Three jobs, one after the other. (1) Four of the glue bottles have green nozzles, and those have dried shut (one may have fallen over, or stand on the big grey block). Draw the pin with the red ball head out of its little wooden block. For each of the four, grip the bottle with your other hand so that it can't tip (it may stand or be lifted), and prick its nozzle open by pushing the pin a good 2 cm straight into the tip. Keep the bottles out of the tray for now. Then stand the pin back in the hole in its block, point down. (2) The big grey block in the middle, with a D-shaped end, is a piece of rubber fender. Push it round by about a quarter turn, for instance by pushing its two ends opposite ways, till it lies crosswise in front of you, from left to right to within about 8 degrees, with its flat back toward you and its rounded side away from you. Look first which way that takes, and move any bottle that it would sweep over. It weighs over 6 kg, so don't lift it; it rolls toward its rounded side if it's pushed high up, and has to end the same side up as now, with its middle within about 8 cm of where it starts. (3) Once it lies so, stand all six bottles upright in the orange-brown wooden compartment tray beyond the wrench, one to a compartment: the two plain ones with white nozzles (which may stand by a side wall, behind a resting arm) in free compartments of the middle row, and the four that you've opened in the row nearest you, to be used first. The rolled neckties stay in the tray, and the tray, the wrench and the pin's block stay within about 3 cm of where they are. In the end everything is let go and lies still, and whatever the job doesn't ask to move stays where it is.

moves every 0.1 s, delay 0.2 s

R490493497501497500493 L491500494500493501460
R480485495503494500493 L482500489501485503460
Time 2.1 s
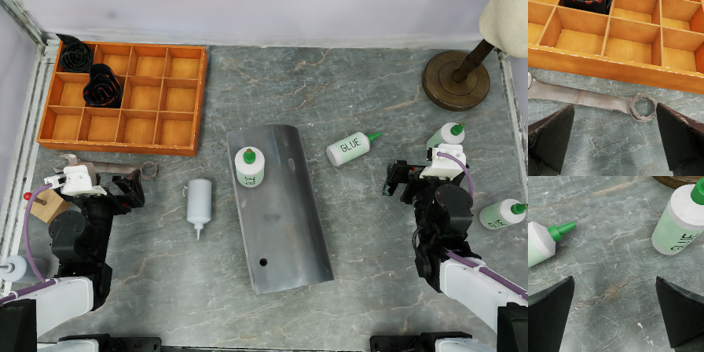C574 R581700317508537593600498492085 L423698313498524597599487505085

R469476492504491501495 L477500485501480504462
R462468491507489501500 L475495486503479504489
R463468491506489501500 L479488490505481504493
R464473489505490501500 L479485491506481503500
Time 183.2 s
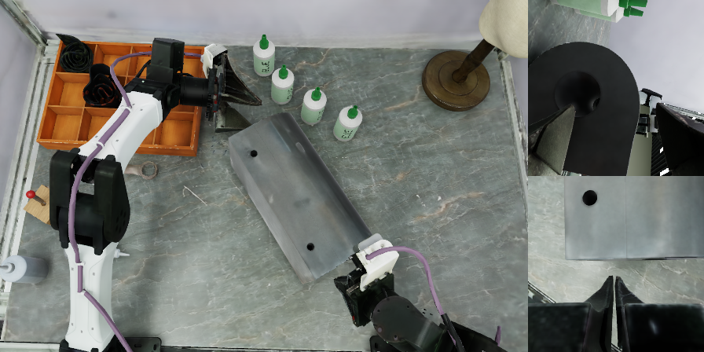C574 R534682258450561562585522547000 L498685341598521498521403513084

R493508454455497518500
R490506454455496520500
R489502455457496523500
R486499457457495525500
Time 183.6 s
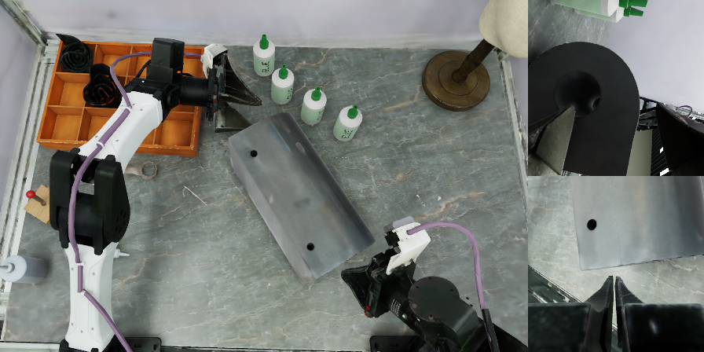C574 R537671261445557562583545532000 L498685341598521498521403513084

R485496459458494527500
R482494462459493530500
R481493465460492532500
R480492467461490535500
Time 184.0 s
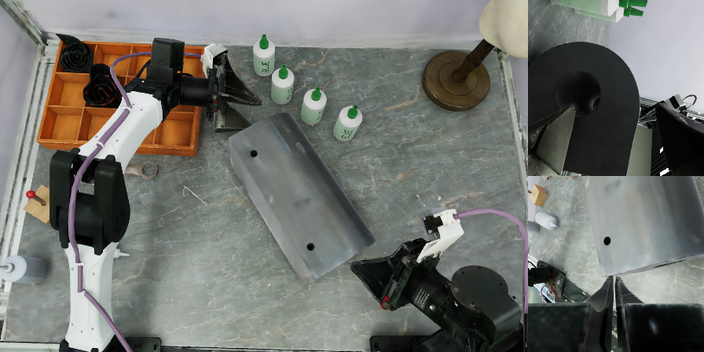C574 R540660264442549565575563520000 L498685341598521498521403513084

R480490472463489537500
R480488477465488539500
R479493485465486541500
R480497492466484543500
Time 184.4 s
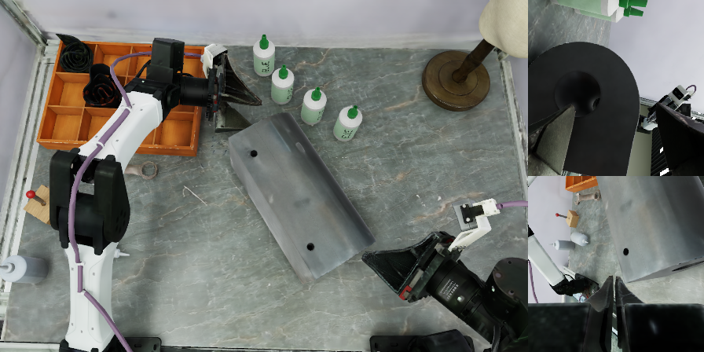C574 R543652267439540568561579508000 L498685341598521498521403513084

R481510494465482543500
R481523492465480540500
R481529486466479537500
R480525481469479533500
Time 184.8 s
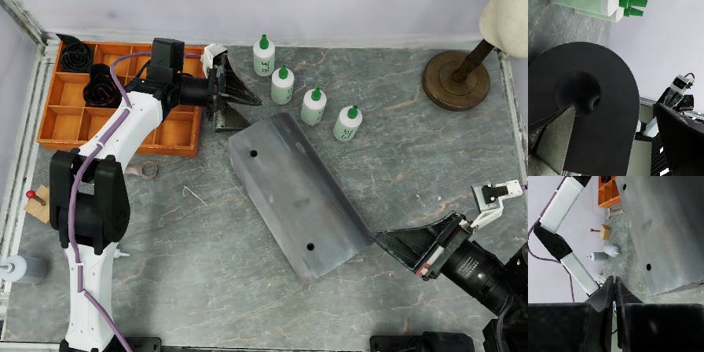C574 R545648274434531568543590501000 L498685341598521498521403513084

R482522477472480530500
R483522474472480529500
R485524472471480527500
R485526471471480527500
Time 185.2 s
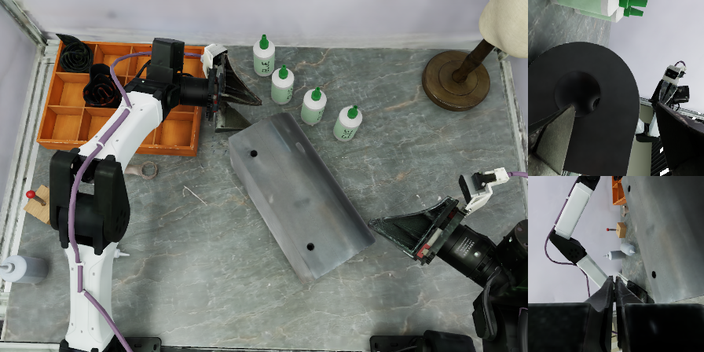C574 R545652279428524565528596496000 L498685341598521498521403513084

R485527471470480526500
R485527470470480526500
R486526470471480526500
R485524468472480524500
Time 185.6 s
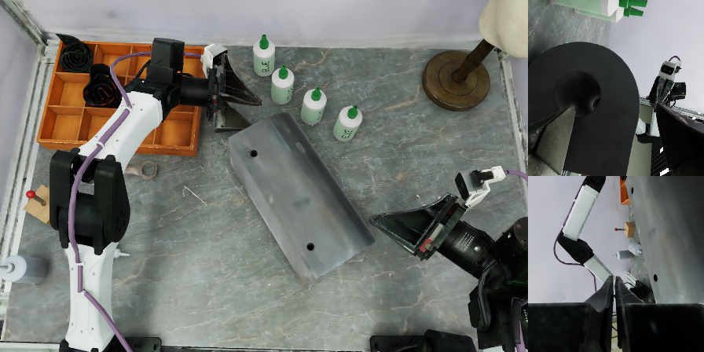C574 R546654281426520564521598493000 L498685341598521498521403513084

R484523466473479522500
R483521465473479520500
R483520465474479519500
R483521465473480519500
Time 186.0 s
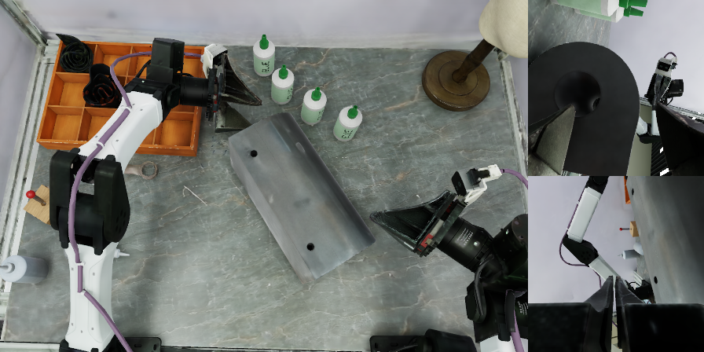C574 R547655282425518564517598492000 L498685341598521498521403513084

R483521465473480519500
R484518465475481518500
R485511467479482516500
R486501469486484514500
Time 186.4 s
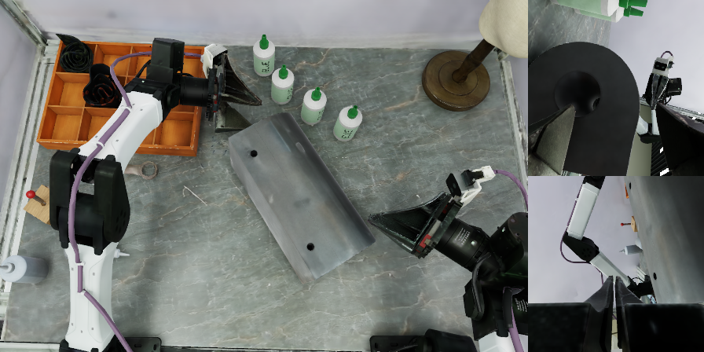C574 R546658281423520560514598485000 L498685341598521498521403513084

R488494472492485511500
R490492476496487509500
R491491481499488507500
R493490485501490506500
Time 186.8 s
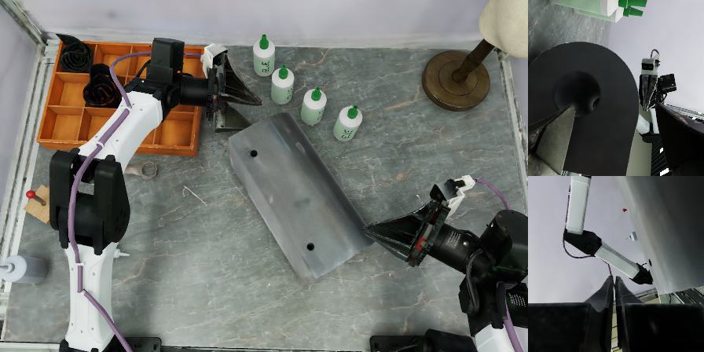C574 R544663277418522552506595470000 L498685341598521498521403513084

R495491489502492504500
R496493492502494503500
R498495494502496502500
R499496497503498501500
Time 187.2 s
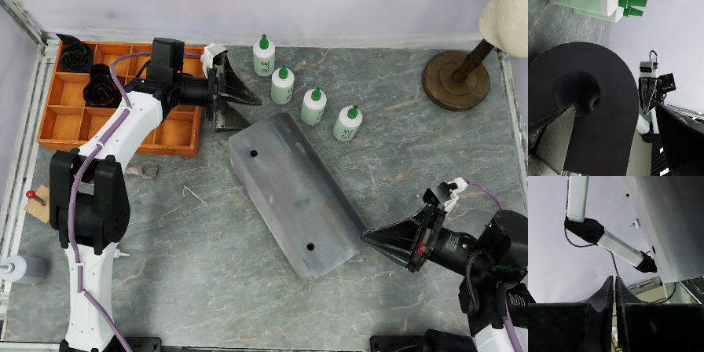C574 R543661274414519547504595469000 L498685341598521498521403513084

R500497500
hold
R501500502
R501501502
